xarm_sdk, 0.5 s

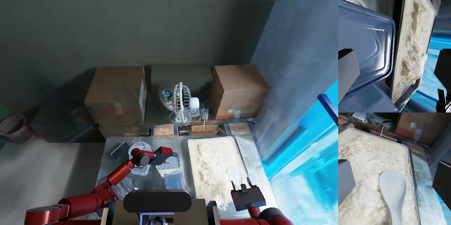R 283 -436 217, 92 -1 -39, 12 -95 30, 78. L 468 -46 153, 18 -75 -64, 16 -62 77, 78. Camera -58 -27 1274, 63 0 -77, -1 -100 0
right.set_servo_cartesian([283.4, -436.3, 216.9, 142.5, -60.8, 40.8])
right.set_gripper_position(846)
left.set_servo_cartesian([467.7, -45.6, 152.9, 129.7, 0.3, 13.8])
left.set_gripper_position(848)

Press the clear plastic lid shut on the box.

left.set_servo_cartesian([468.7, -44.1, 147.4, 129.9, 0.1, 13.8])
left.set_gripper_position(850)
